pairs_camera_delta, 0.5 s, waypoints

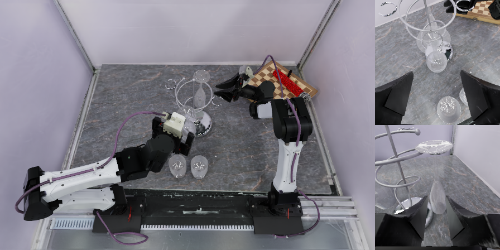R 131 -155 980, -96 -27 2, 24 -84 48, 35. L -32 23 808, 40 -61 68, 90 40 -16, 89. Camera 952, -3 -50 -87

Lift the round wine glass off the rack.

R: position x=+0 y=+0 z=+0 rotation rx=-0.1 ry=+0.4 rz=+0.0 grip=+1 | L: position x=-3 y=-12 z=-12 rotation rx=+1.9 ry=+1.6 rz=-4.5 grip=+1
